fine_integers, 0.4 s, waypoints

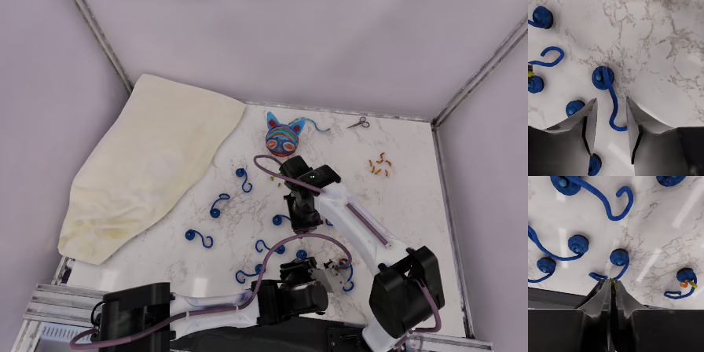R 265 -122 95, 0 5 -100, 20 -98 -4, 4. L 180 -131 51, 61 -46 -64, -78 -49 -39, 30. Camera 54 -30 864, 44 2 -90, 6 -100 1
26487,-12250,9532,-30815,-3093,-143,438,18034,-13060,5075,23369,-15548,13032,3035

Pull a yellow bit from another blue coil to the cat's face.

33357,-9362,9280,-30065,1948,-2907,0,16574,-13218,9876,23261,-14445,13022,2158
